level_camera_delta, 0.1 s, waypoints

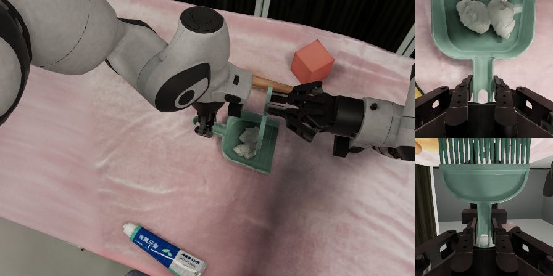R 135 652 428, -97 2 24, -24 0 -97, 19. L 5 792 461, 4 100 -1, -24 0 -97, 28. Camera 840, 0 88 48, 100 0 0

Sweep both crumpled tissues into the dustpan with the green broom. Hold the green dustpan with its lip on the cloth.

R555471481501501502481 L515464489500500500472
